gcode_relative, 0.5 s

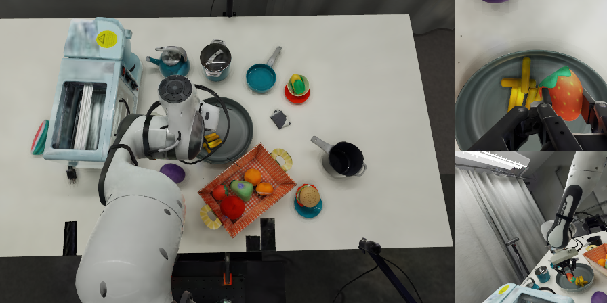R 626 7 94, 2 2 -100, 82 57 3, 34. Camera 387 -101 920, 20 -1 -98, 0 -100 1

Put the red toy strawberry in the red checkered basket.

G91 G1 X-0.1 Y0.0 Z-1.1 A0.3 B0.0 C0.0 S0.3
